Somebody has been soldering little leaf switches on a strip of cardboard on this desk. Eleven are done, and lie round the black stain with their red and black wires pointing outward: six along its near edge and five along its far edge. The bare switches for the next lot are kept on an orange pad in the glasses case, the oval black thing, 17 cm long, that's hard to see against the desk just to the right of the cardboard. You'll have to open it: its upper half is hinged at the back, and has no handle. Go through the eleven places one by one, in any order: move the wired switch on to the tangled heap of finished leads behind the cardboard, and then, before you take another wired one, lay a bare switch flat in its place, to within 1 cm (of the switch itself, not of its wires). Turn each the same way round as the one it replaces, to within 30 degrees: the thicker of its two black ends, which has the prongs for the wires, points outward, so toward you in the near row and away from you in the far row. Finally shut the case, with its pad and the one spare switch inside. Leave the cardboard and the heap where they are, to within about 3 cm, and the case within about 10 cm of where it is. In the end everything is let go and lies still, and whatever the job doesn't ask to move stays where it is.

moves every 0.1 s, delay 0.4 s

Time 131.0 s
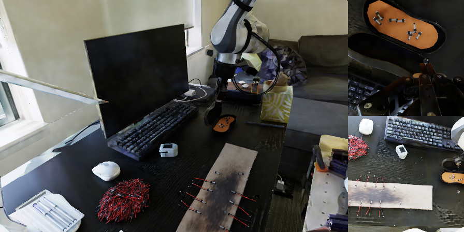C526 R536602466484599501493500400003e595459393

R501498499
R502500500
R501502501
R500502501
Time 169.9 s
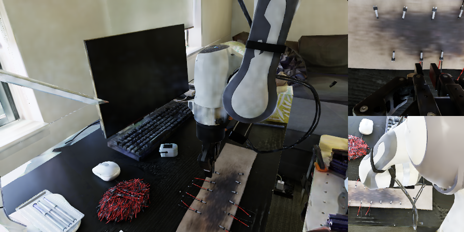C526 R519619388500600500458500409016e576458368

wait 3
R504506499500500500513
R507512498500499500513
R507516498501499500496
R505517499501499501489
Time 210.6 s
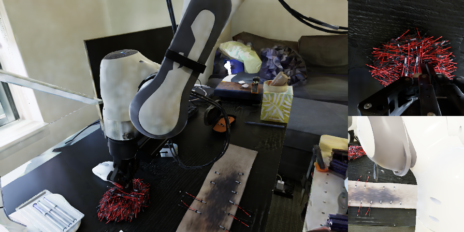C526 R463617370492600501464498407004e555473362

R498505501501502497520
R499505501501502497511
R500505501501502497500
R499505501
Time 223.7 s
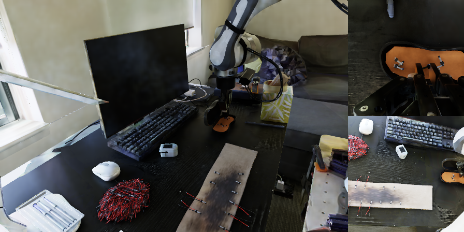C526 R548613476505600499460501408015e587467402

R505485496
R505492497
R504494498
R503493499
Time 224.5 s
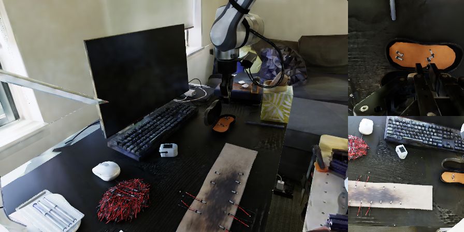C526 R548601475505600498460501408015e591461395

hold
hold
hold
hold
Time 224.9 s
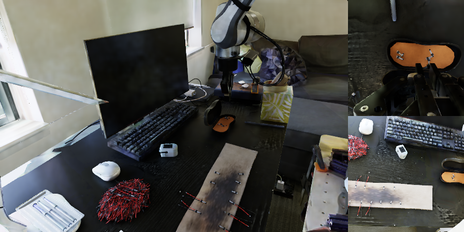C526 R549599475505600499460501409015e591460394

hold
hold
R499501501
R499501501
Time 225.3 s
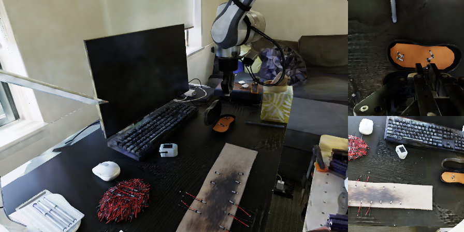C526 R549599475505600498460501408015e591460394

R498501501
R498501500e500501501
R496502499500502501490e499501501
R494503496500504501490e498501500
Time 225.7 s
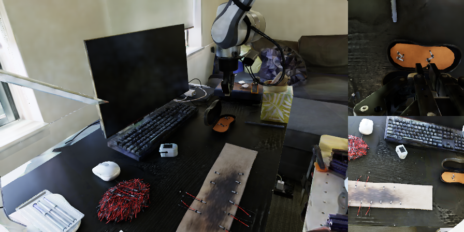C526 R549599475505600498460501408015e591460394

R491504493500506501490e497501499
R487505489500509501490e496500498
R483507484501512501490e494500497
R479508481501515501490e492500495
R476508478502517501490e491500494
R475509476502519501490e491500493
R474509474502520501490e491499492
R474510471503522501490e491499491
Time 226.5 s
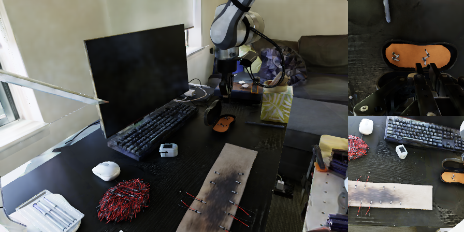C526 R546600471506600497454500411015e591460393

R473510469503523502490e490499490
R473510467503524502490e490498489
R474510464503525502490e490498488
R475509462503527502490e491498487
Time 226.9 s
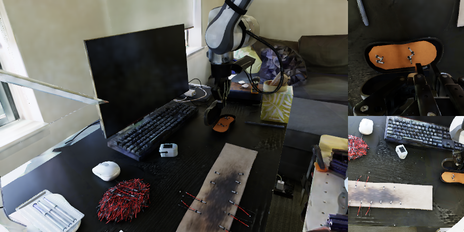C526 R540603464506600497440501420015e588460392

R476509460503528502490e491497486
R476508458503529502490e492497485
R477507456502530502490e492496484
R479507455502530502490e493496483
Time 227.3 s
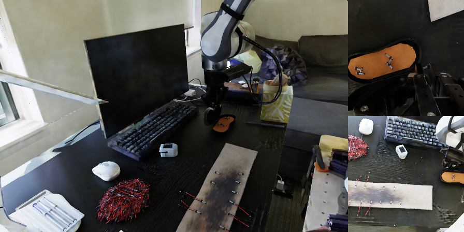C526 R532606454505600497424502435015e585460389

R481506454502531502490e494496482
R482506453502531502490e495495481
R484505452502531502490e496495481
R486504451502532502490e496495481
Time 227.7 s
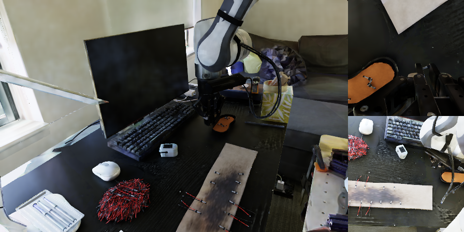C526 R526610441505600498410503457015e582460386

R488504451502532503490e497494480
R490504452502532503490e498494480
R492503452502531503490e499494480
R494503453502531502490e499495481
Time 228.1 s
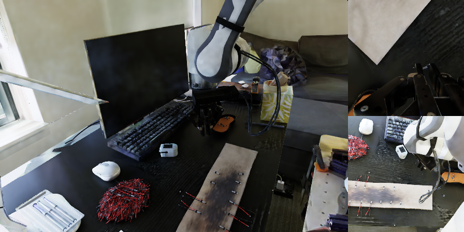C526 R521613427505600498401504483015e579460382

R496502455502531502490e500495481
R497502456502530502490e500495482
R499502458502529503490e501495482
R500501460502528503490e502495483
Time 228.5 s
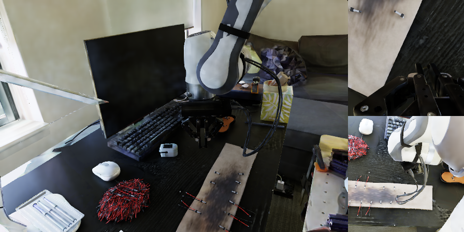C526 R518616413504600498401504511015e577460378

R502501462501527502490e502495484
R503500464501526502490e503495484
R503500466501525502490e503495485
R503499468501523503490e503495485
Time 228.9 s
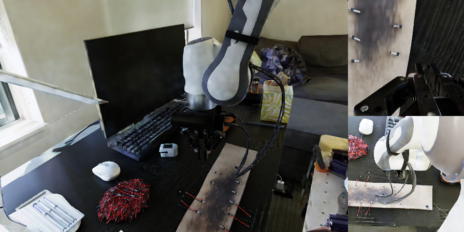C526 R517618400503600499407503537015e575459374

R504499470501522503490e504495486
R504498473501521503490e504495487
R504498476501519502490e505495488
R504497479501517502490e505496489
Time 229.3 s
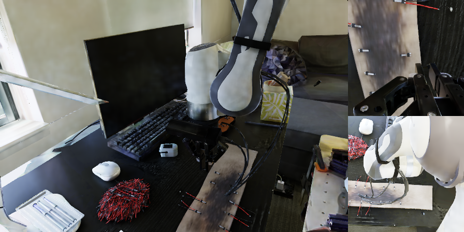C526 R517620390503600499417503556015e574459370

R503497482501515502490e505496490
R502496485501513503490e505496492
R502496489501511503490e505496493
R501495492501509502490e505496494
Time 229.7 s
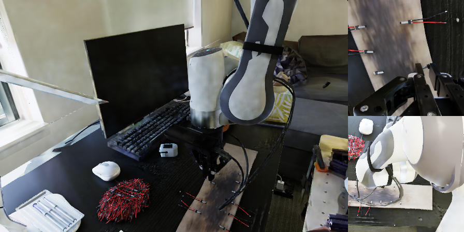C526 R519621383502600499427502569015e574459368

R501495495500507502490e505496495
R499495497500505502490
R500495498500505502490
R499495498501504502490
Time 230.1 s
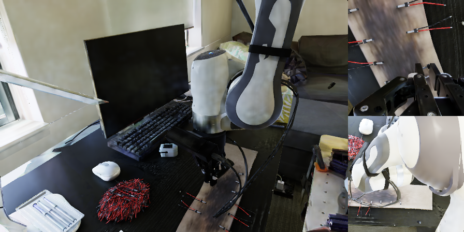C526 R520621379502600499433502574015e574459366

R499495498501504502490
R500495498501503502490
R501496499
R501498501
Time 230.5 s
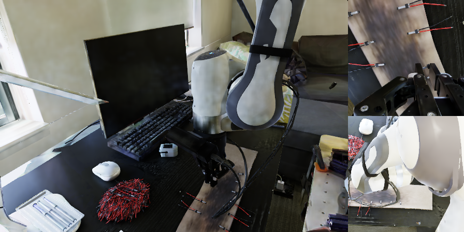C526 R520621379502600499434502576015e574458366

hold
hold
hold
hold
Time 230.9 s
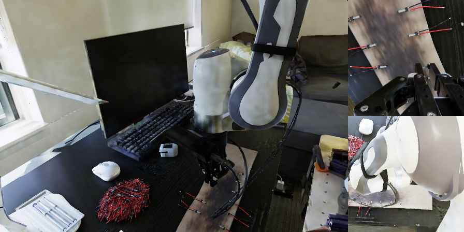C526 R519620378500600500436500577015e575458365

hold
hold
hold
hold
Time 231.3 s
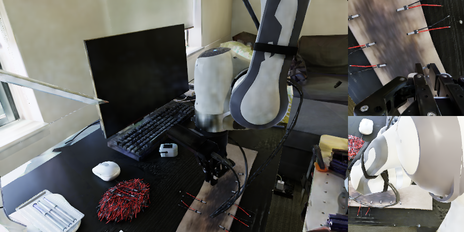C526 R520620378500600500437500577015e575458365

R499505500
R500509500
R500513500
R500517500
R500518500
R499518500
R498515500
R497512500
R495510500
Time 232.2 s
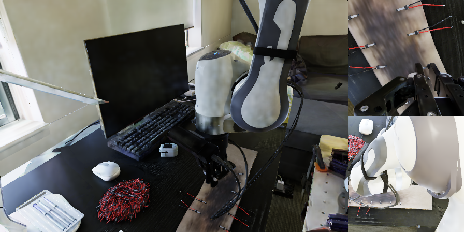C526 R520622378500600500437500577015e573459365

R494508501
R494507501
R494506501
R495505500
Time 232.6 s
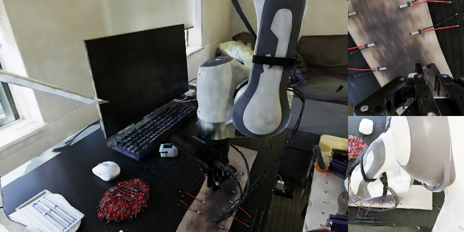C526 R521625378500600500437500577015e571460366

R495505500
R495505500
R495505500
R496504500499500500514
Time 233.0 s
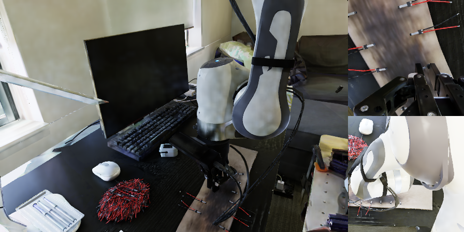C526 R521625378500600500437500577015e570461366

R498502500499500500510
R499501499499500500510
hold
hold
R501498501
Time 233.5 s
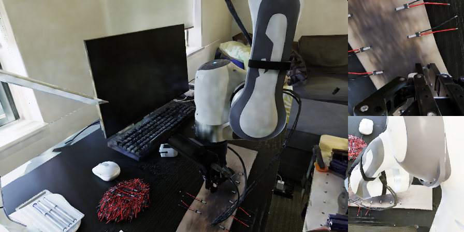C526 R519626378500600500437500577022e569462366

R501498501
R501498501
R501498500
R501498500
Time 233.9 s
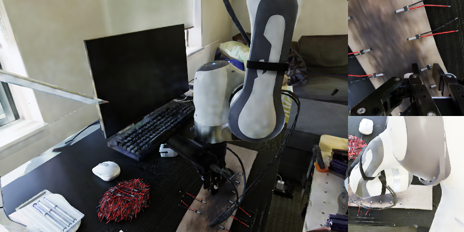C526 R519627378500600499437500578025e568462366

R501498500
R501498500
hold
R501494500
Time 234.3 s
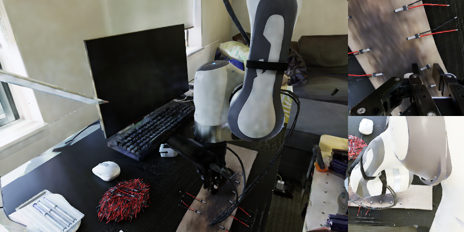C526 R519627378500600499437501578025e568462367

R501489500
R499483498
R499479496
R501482494500492498500
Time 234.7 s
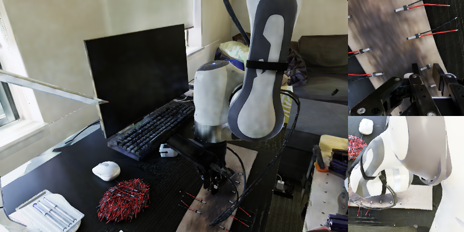C526 R519627378500600499437500577025e569462367

R502487493500484498500
R503492492500478498500
R504496493501474498500
R504498495501473497500
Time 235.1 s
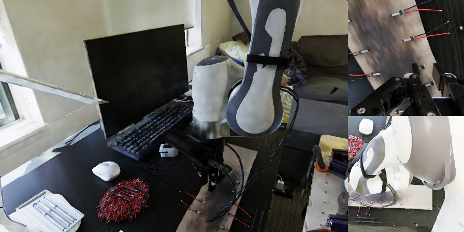C526 R517623378498600499435499576025e571460366

R503498497501472497500
R502498497501472497500
R501497498501472497500
R499497498501472498500
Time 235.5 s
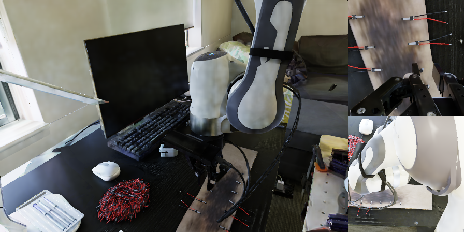C526 R516621376498600499419499559025e573459366

R498497498501471498500
R498498498501471498500
R498498498501471497500
R499499498501472497500
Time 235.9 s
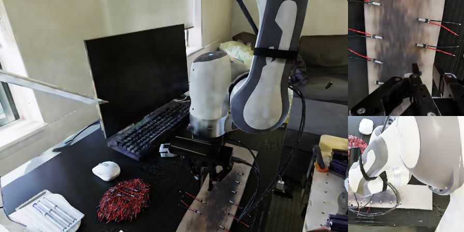C526 R515621375498600499406499535025e573459367

R498499498501472497500
R498500499501472497500
R498500499501471498500
R498501499502471498500
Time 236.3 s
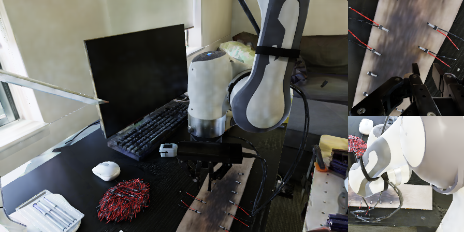C526 R514620373498600499400498507025e574459368

R498501498502471498500
R498502498502472497500
R497502497501472497500
R497503498501472497500
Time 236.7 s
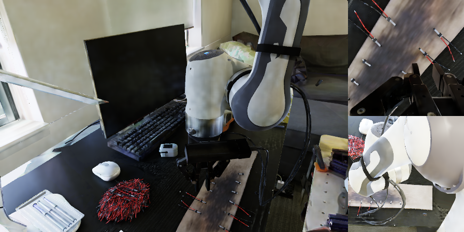C526 R513619372498600499402498478025e574459369

R496503499501471497500
R497504499501471497500
R496505498501472497500
R498506499501480498500
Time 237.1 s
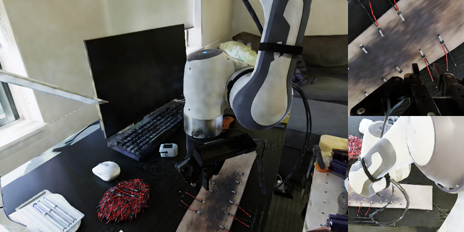C526 R511619371498600499412498452025e574459370

R499506500501488498500
R500506501501494498500
R500506501501496498500
R500506501501498498500
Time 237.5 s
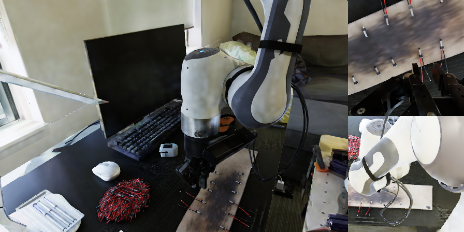C526 R510618370498600499428498431025e575459371

R500506501501498498500
R500505501
R500504501
R500502501
